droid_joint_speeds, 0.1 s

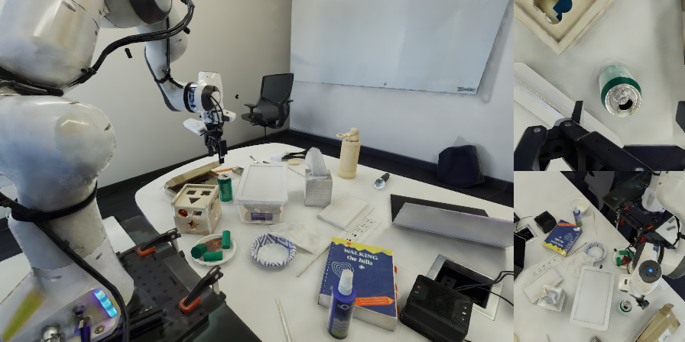R joints 34 38 -3 -103 4 141 37, 551 347 214, -3 2 -100, 15 99 1, 88. Camera -3 -463 626, 63 64 -44, 71 -71 -3

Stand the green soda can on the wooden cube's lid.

[0.01, 0.05, -0.02, 0.06, 0.01, 0.01, 0.06, 0.00]
